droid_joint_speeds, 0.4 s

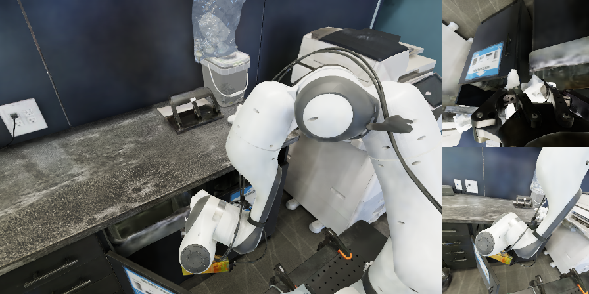R joints 19 36 22 -128 -97 124 149, 477 245 -67, 62 -38 -69, 48 88 -6, 41. Camera -33 499 737, 66 -42 -62, -53 -85 1

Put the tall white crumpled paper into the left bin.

[0.05, 0.34, -0.04, 0.39, -0.05, 0.00, -0.12, 0.97]
